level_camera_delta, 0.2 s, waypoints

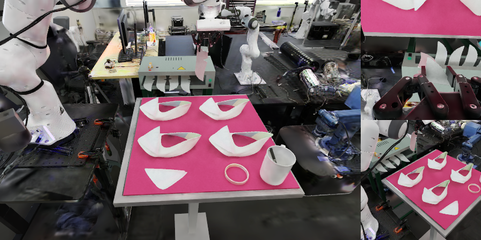R 115 338 975, -2 97 25, -100 0 -8, 42. Camera 632, 0 63 78, 100 0 0

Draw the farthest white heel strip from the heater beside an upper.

R451493423491542509460
